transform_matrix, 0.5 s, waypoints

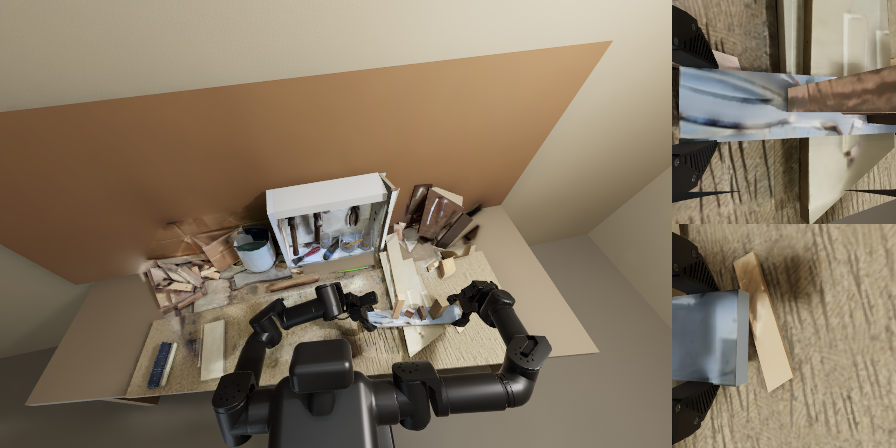R 317 -573 65, 0 24 -97, -100 3 1, 79. L 327 -217 68, -2 -51 -86, -100 3 1, 67. Camera -57 -53 1244, 63 -3 -77, -8 -100 -3
right matrix: -0.028 -1.000 -0.001 0.317 -0.971 0.027 0.239 -0.573 -0.239 0.008 -0.971 0.065; gripper: 0.079
left matrix: -0.021 -1.000 -0.023 0.327 -0.858 0.030 -0.512 -0.217 0.512 0.009 -0.859 0.068; gripper: 0.067

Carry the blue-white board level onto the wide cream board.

right matrix: -0.030 -1.000 0.006 0.320 -0.968 0.031 0.247 -0.571 -0.247 0.002 -0.969 0.061; gripper: 0.038
left matrix: -0.023 -1.000 -0.015 0.330 -0.863 0.027 -0.505 -0.215 0.505 0.001 -0.863 0.062; gripper: 0.027
